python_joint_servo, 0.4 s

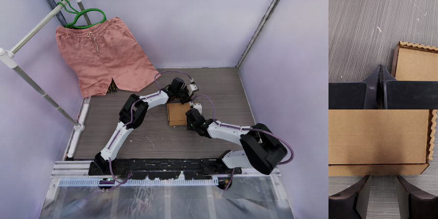R joints 37 80 29 -6 22 27, 250 -176 19, 63 1 -78, 5 -100 3, 35. L joints -42 146 112 -3 29 20, 426 -179 29, 19 -84 -51, -97 -22 0, 0. Camera -116 -7 855, 49 1 -87, -1 -100 -1
right.servo_j([0.640, 1.394, 0.501, -0.106, 0.378, 0.467])
right.gripper.move(0.035)
left.servo_j([-0.736, 2.550, 1.963, -0.045, 0.514, 0.342])
left.gripper.move(0.000)

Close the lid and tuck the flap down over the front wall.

right.servo_j([0.630, 1.409, 0.542, -0.108, 0.357, 0.451])
right.gripper.move(0.036)
